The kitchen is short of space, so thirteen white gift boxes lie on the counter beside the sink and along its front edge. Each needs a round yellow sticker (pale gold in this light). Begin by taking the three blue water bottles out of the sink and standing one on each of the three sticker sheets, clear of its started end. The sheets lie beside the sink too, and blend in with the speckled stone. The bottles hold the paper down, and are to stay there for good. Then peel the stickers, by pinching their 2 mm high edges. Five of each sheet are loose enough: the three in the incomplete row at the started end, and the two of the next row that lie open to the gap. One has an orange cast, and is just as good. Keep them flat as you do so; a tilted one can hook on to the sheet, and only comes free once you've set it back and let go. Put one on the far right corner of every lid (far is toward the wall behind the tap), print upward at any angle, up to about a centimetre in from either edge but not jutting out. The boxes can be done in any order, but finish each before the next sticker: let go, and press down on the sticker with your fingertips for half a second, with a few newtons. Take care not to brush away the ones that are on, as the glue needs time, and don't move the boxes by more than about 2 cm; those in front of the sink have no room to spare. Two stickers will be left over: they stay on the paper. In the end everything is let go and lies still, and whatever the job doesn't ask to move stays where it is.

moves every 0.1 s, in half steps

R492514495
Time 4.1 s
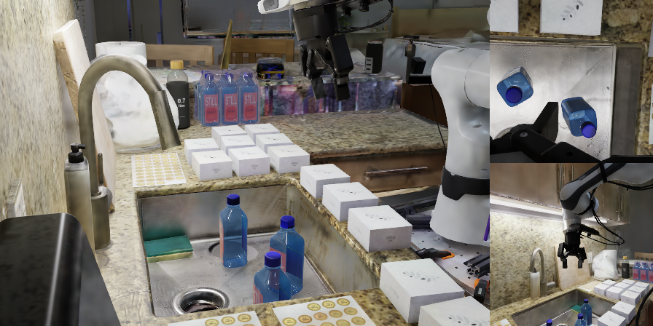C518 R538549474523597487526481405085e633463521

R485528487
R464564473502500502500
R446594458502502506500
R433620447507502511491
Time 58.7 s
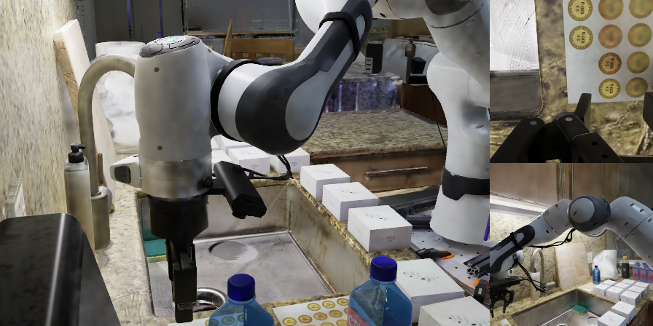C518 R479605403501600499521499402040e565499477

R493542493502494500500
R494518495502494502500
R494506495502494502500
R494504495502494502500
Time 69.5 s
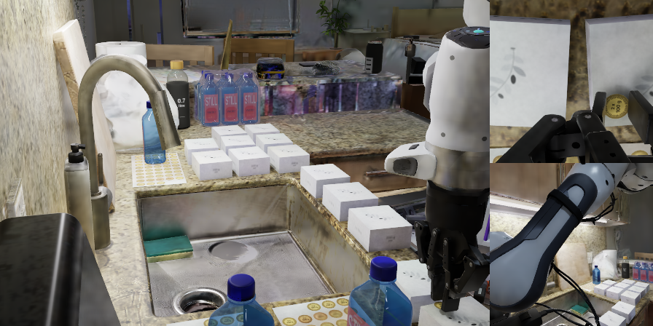C518 R566601404501600499523499403018e606467492

R492504497
R496502494
R498502494
R500500494
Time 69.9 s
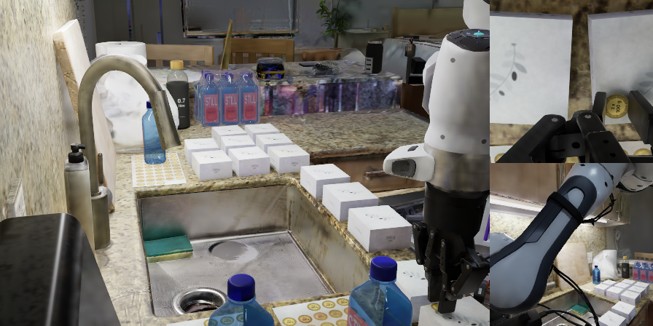C518 R565601404500600500523500403018e606467491

R500498494
R502498496
hold
hold
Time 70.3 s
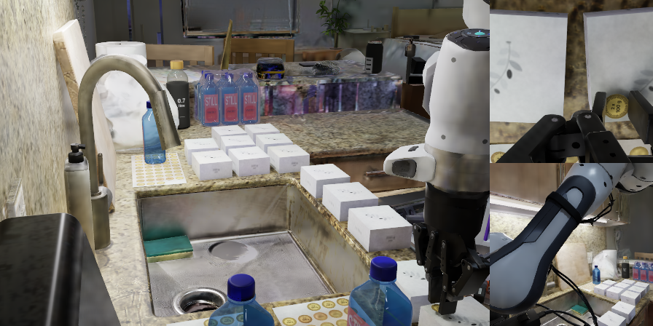C518 R565601403500600499523499403018e605468491

hold
hold
hold
R500502504
R499502506
R499502506
R500502506
R500502504
R502502504
R502500504
R502500504
R502500504
R502500504
R502500504
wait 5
R500500500
hold
R500500500
R500502500
R500500500500498500522
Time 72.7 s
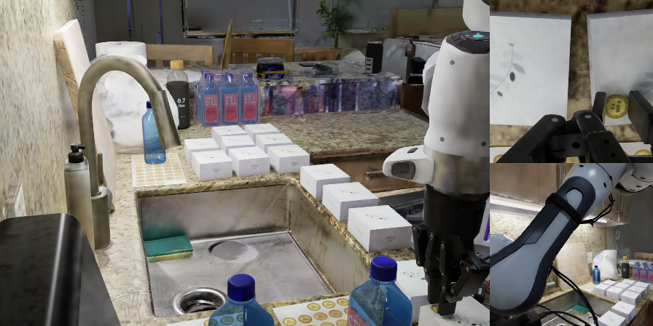C518 R565602404500600500523500403018e605468491

R498500500500498500522
R500486502500500500522
R500474506500500500512
R500470504
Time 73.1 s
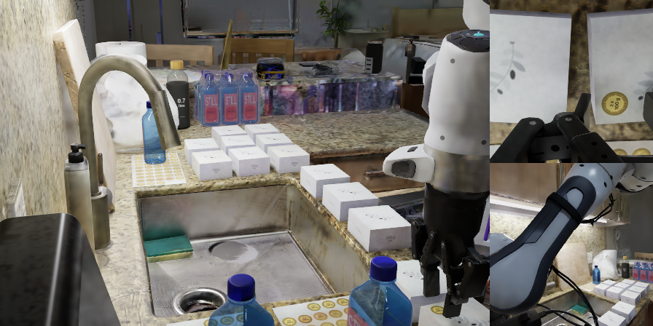C518 R565601403500600500524500403040e606468491

R500470502
R500480500502502500494
R500488498502502498494
R500500496502502498466
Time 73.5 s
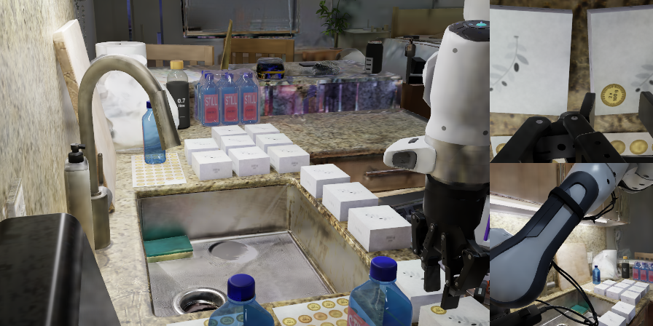C518 R564599404499600499524500403034e607467492

R500506496502502498471
R500510496502502498474
R500516496502502498484
R500520496502502498494
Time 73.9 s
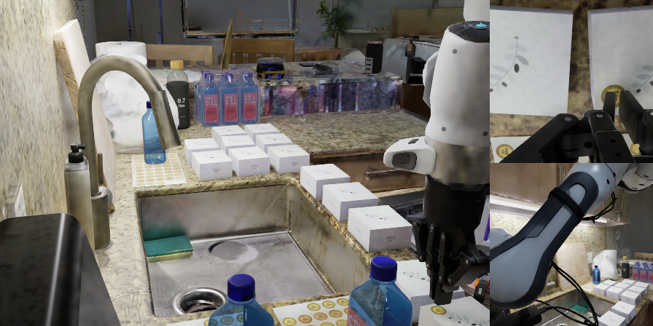C518 R564599404499600500524500403005e607467492

R500526498
R500526496
R500522496
R497516492
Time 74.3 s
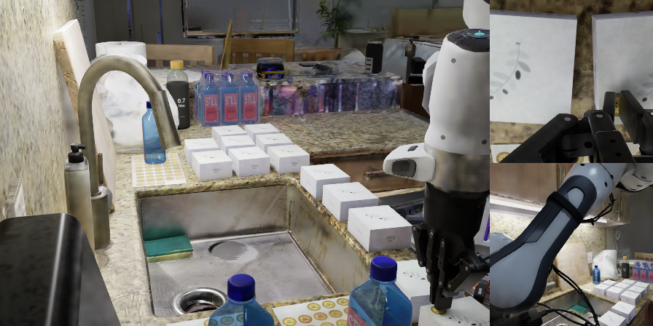C518 R565601404500600501524501403005e606467491

R497512492
R495510492
R495510492
R495510492
R495510492
